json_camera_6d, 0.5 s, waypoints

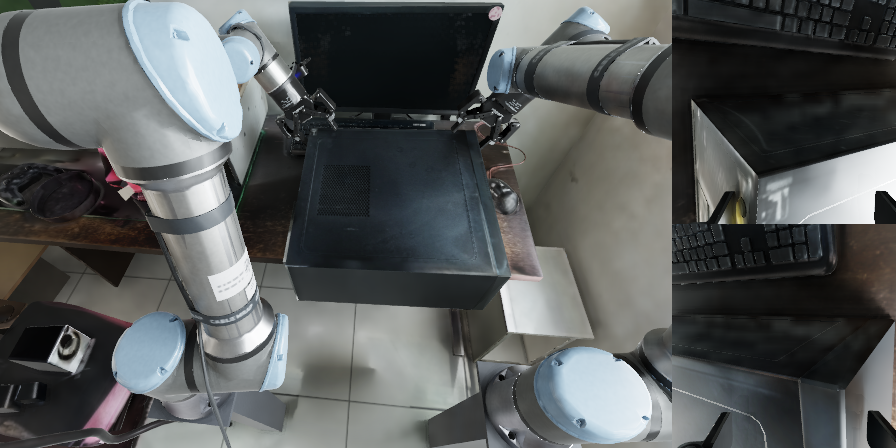R 323 -210 844, -52 56 64, 85 41 33, 88. L -35 -226 874, 57 61 55, 82 -34 -46, 88. Camera 748, -4 -58 -82
{"right": {"position": [0.323, -0.210, 0.844], "rotation": [0.082, -0.717, 0.692, 0.848, 0.415, 0.330], "gripper": 0.088}, "left": {"position": [-0.035, -0.226, 0.874], "rotation": [0.094, -0.715, 0.693, 0.817, -0.342, -0.464], "gripper": 0.088}}

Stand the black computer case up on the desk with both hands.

{"right": {"position": [0.317, -0.210, 0.845], "rotation": [0.082, -0.716, 0.693, 0.848, 0.415, 0.329], "gripper": 0.088}, "left": {"position": [-0.030, -0.224, 0.875], "rotation": [0.094, -0.713, 0.695, 0.817, -0.343, -0.463], "gripper": 0.088}}
